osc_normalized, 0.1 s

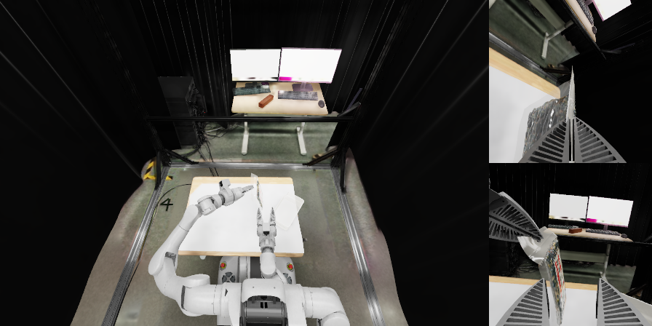R 463 -44 243, 98 -1 -19, 1 -100 9, 67. L 591 38 280, 60 -65 -46, -1 -59 81, 3. Camera -86 36 1322, 64 4 -77, 3 -100 -3

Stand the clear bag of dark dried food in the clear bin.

[0.000, 0.000, -0.003, 0.000, 0.000, 0.000, -0.13, 0.007, 0.002, 0.007, 0.001, -0.003, 0.002, 1.00]
